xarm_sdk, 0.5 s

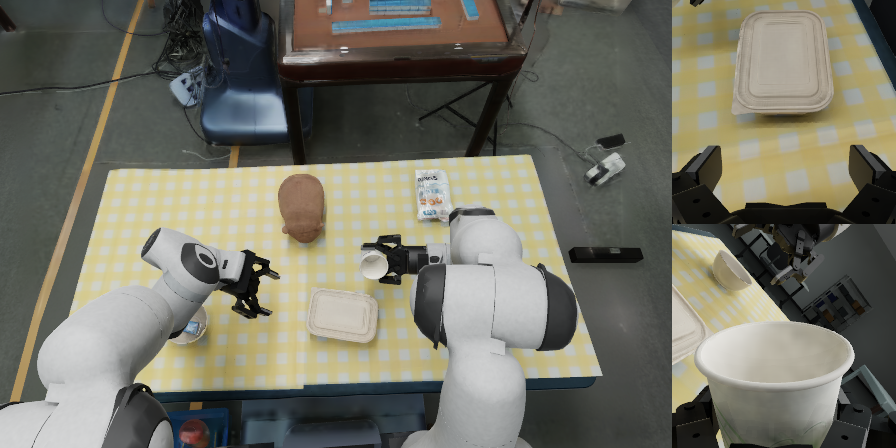R 483 -147 137, 14 98 -13, 66 1 75, 61. L 400 99 153, -14 -63 -77, -98 22 0, 85. Camera 79 -49 1147, 45 -2 -89, -7 -100 -1
right.set_servo_cartesian([482.5, -146.9, 137.0, 100.0, -40.0, 165.2])
right.set_gripper_position(614)
left.set_servo_cartesian([400.2, 99.0, 153.1, -179.9, -40.0, -102.8])
left.set_gripper_position(848)

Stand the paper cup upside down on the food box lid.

right.set_servo_cartesian([424.9, -109.5, 146.6, 95.6, 20.7, 172.4])
right.set_gripper_position(616)
left.set_servo_cartesian([399.7, 99.0, 152.8, -179.9, -40.0, -102.8])
left.set_gripper_position(846)
